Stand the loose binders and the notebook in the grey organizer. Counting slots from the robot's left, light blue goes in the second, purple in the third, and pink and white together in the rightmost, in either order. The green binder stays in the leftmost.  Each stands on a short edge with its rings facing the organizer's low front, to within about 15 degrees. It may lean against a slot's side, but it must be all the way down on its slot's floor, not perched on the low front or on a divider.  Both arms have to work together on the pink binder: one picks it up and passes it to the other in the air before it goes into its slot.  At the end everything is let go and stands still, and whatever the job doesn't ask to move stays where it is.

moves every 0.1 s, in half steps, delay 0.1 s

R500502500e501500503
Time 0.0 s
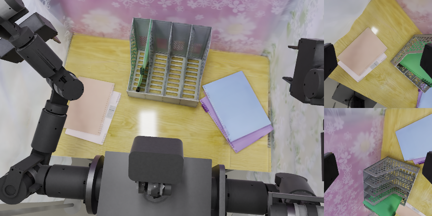C573 R593688345502582558496558418086e574633236 L401704366506595530581478554086e430684324

R503510502497504501500e503498507
R504518508494506501500e506496516
R506526512492508502500e507496525
R507534515491512503500e507496532
R506542519491514503500e508496537
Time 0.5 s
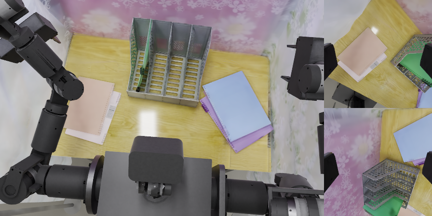C573 R594692347505584554492554417086e574633240 L401704366506595530581478554086e430684324

R507548522489514502500e512496545
R505554525487516501500e514498554
R503560527487518501500e513500558
R502568528486518503500e514504564
R501572530488520504500e516508567
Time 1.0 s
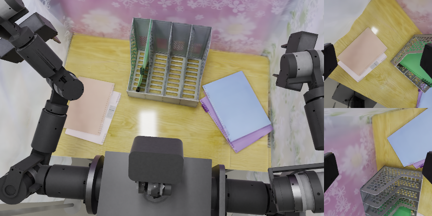C573 R595706355511589544477545414086e577633254 L401704366506595530581478554086e430684324

R498578530489520502500e517512570
R494584530489520502500e517516573
R489586529489522505500e518522576
R485590529489522505500e518528579
R480594525491520506500e520532577
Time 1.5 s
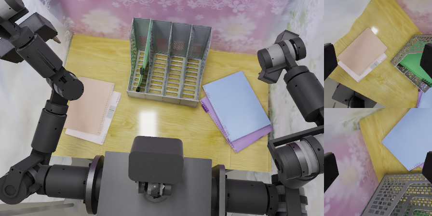C573 R592727364515593532458536417086e582637274 L401704366506595530581478554086e430684324

R477598523491522506500e519536574
R472598519493522507500e517542573
R468598514494520508500e516546567
R465598512494522508500e516550565
R461598507493522510500e517554563
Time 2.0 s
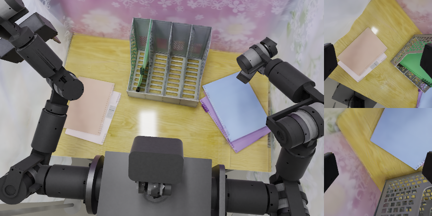C573 R582756371514596523436526427086e587649295 L401704366506595530581478554086e430684324

R459596503495520511500e516556557
R458592500496522512500e515556552
R457588495495522511500e514556546
R457582492495520511500e512558542
R458576490495520514500e512554535
